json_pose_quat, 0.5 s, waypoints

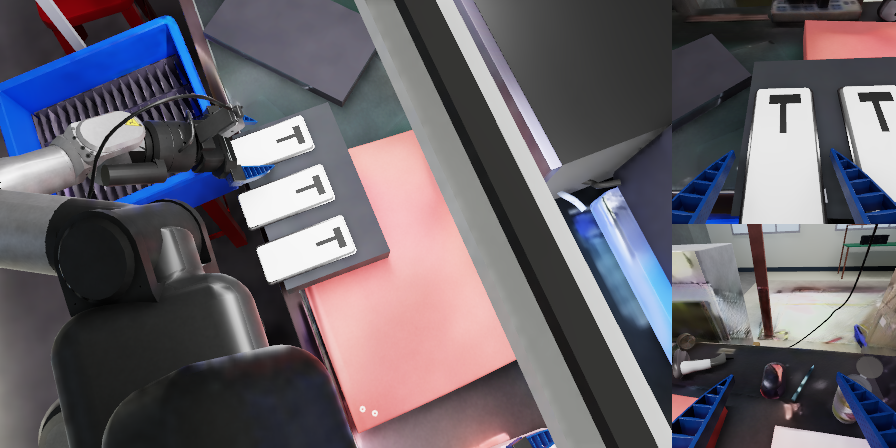R 437 -213 245, 95 15 -29, 15 -99 -1, 102. L 163 483 113, 80 0 -60, 2 -100 2, 95. Camera 137 -8 1158, 10 27 -96, 94 -35 0
{"right": {"position": [0.437, -0.213, 0.245], "rotation": [0.051, -0.800, -0.056, -0.595], "gripper": 0.102}, "left": {"position": [0.163, 0.483, 0.113], "rotation": [0.004, 0.895, 0.011, 0.446], "gripper": 0.095}}

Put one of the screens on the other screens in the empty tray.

{"left": {"position": [0.168, 0.483, 0.106], "rotation": [0.005, 0.895, 0.009, 0.446], "gripper": 0.093}}
